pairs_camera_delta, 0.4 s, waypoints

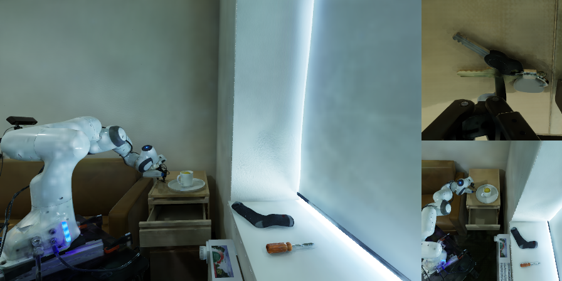R -383 292 1599, 10 71 69, -99 -1 16, 48. Camera 844, -1 -99 -13

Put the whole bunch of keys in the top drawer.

position x=+0 y=+5 z=+0 rotation rx=-1.3 ry=+0.8 rz=+0.5 grip=-47
